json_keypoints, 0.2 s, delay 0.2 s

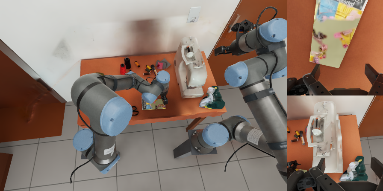R 377 -403 428, 48 1 -88, 1 -100 -1, 88. L 320 -112 42, 7 -9 -99, 97 26 4, 88. Camera -166 40 1037, 45 -2 -89, -4 -100 0
{"right": {"points": [319.7, -404.4, 533.2, 376.7, -349.4, 428.2, 377.5, -457.0, 427.4]}, "left": {"points": [312.2, -101.8, 161.0, 372.1, -98.6, 44.0, 268.2, -126.1, 39.5]}}

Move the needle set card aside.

{"left": {"points": [290.0, -121.3, 167.3, 344.0, -123.5, 47.4, 236.6, -119.0, 47.2]}}
